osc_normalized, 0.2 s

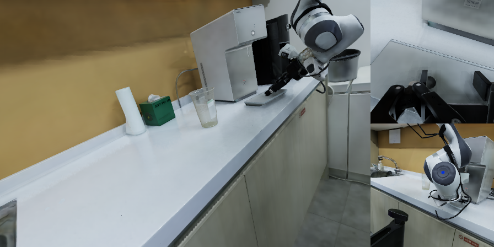R 558 -358 32, 82 11 -56, 16 -99 3, 61. Camera 193 442 254, 74 -59 -31, -67 -70 -26

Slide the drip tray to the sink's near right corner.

[-0.053, 0.111, -0.011, 0.001, -0.002, 0.027, -0.49]
